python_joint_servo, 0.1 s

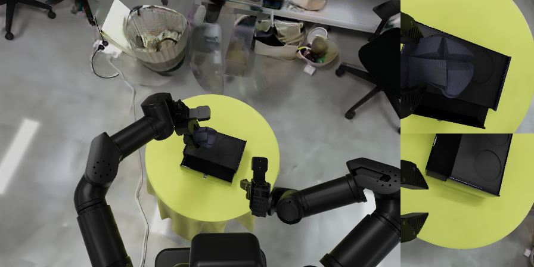R joints -117 -48 144 -149 -139 -28 -65, 351 -159 141, 42 -3 -91, -8 -100 -1, 38. L joints -104 24 -118 -73 52 30 -55, 540 50 150, -1 -31 -95, -100 6 0, 62. Camera 71 42 1279, 40 0 -92, -2 -100 -1
right.servo_j([-2.035, -0.846, 2.505, -2.595, -2.421, -0.481, -1.139])
right.gripper.move(0.038)
left.servo_j([-1.822, 0.413, -2.060, -1.274, 0.912, 0.524, -0.952])
left.gripper.move(0.062)

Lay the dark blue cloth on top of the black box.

right.gripper.move(0.039)
left.servo_j([-1.779, 0.358, -2.018, -1.237, 0.893, 0.538, -0.951])
left.gripper.move(0.060)
